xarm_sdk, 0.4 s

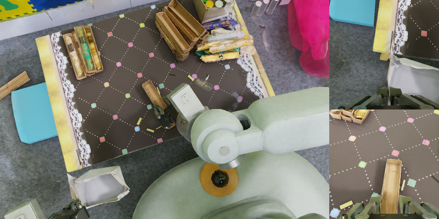R 424 73 39, 54 20 -82, 34 -94 -1, 26. L 255 332 96, 33 -5 -94, 9 -99 8, 5. Camera 208 136 844, 23 -8 -97, -35 -94 0
right.set_servo_cartesian([423.8, 72.9, 38.6, -179.2, -35.0, 19.3])
right.set_gripper_position(213)
left.set_servo_cartesian([255.3, 331.9, 95.5, 175.0, -19.1, 6.6])
left.set_gripper_position(44)

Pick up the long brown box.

right.set_servo_cartesian([423.9, 8.8, 39.5, -179.3, -35.1, 18.7])
right.set_gripper_position(190)
left.set_servo_cartesian([255.2, 332.1, 95.5, 175.0, -19.1, 6.6])
left.set_gripper_position(15)
